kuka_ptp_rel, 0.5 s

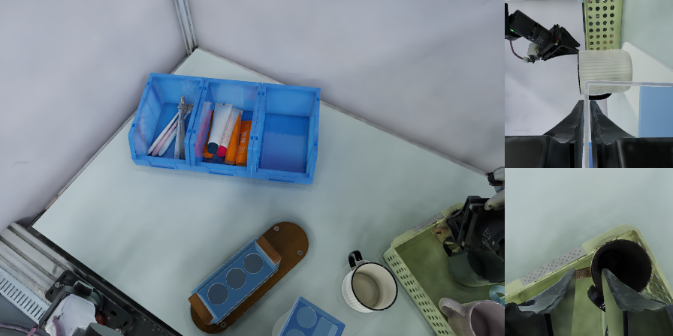R joints -3 119 95 -22 -26 -24, 537 -278 123, 65 40 -65, 51 -86 -2, 24. L joints -86 131 44 83 -37 90, 160 -139 86, 66 -75 -3, 0 4 -100, 4. Camera 149 -28 770, 38 24 -89, 52 -86 -2

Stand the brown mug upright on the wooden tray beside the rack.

R: PTP_REL {A1 0.67, A2 2.77, A3 -1.37, A4 4.49, A5 0.75, A6 0.57}
R: GRIP(24.0)
L: PTP_REL {A1 -0.10, A2 1.53, A3 0.22, A4 1.67, A5 -0.11, A6 0.01}
L: GRIP(0.0)
